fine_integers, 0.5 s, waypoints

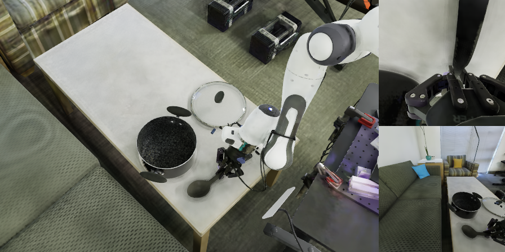R 467 167 24, 19 45 -87, -92 39 1, 19. Camera 233 704 1330, 30 -42 -86, -82 -57 0
46745,16692,2402,-14866,22474,3918,1864

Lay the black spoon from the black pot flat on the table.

47059,17641,2202,-14771,22245,4049,4
